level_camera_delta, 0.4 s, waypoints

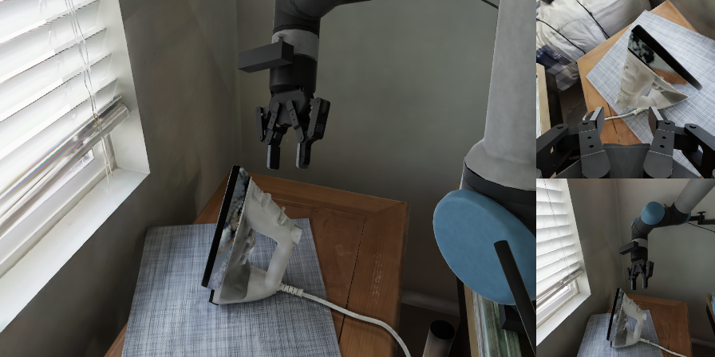R 30 391 598, -7 77 -64, -72 40 56, 50. Camera 621, 0 58 81, 100 0 0

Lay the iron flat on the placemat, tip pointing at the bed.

R509554509488472546499
